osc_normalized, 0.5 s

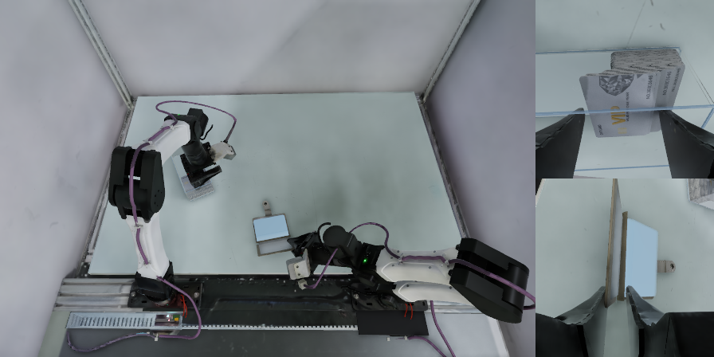R 131 -42 51, 20 87 -46, 69 21 69, 16. L 359 260 41, 0 -8 -100, -90 -43 3, 67. Camera -173 0 944, 51 3 -86, 1 -100 -2

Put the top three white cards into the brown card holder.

[0.000, 0.000, 0.000, 0.000, 0.000, 0.000, 0.65, 0.001, -0.005, 0.063, 0.001, 0.007, 0.008, -0.17]
